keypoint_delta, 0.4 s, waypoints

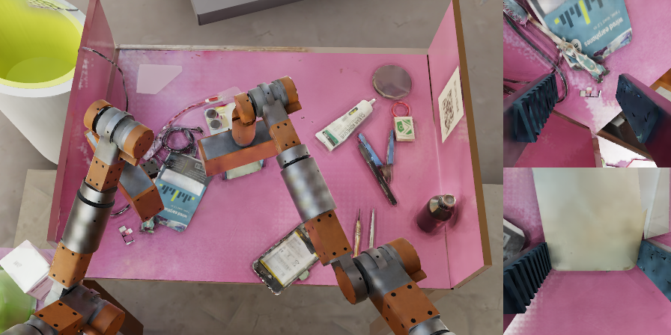R -18 1154 479, -3 100 7, 94 0 33, 74. L -208 1081 383, 3 100 -8, 59 -9 -80, 51. Camera 1166, 0 92 38, 100 0 0

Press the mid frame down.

R502461498538501513461501486 L500500500503500496498500504
